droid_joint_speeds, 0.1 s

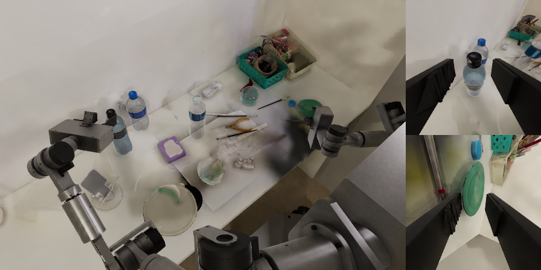R joints 111 -97 -127 -97 -50 116 -1, 302 -357 37, 58 -68 -45, 29 -34 89, 37. L joints 42 75 -109 -73 -55 76 39, 637 350 235, 55 -67 -49, -77 -64 0, 55. Camera -4 467 952, 45 -36 -81, -63 -78 0

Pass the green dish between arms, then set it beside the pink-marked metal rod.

[0.10, -0.17, -0.06, -0.36, -0.18, 0.30, -0.42, 0.50, -0.16, 0.12, 0.08, 0.35, 0.10, -0.22, 0.14, 0.25]
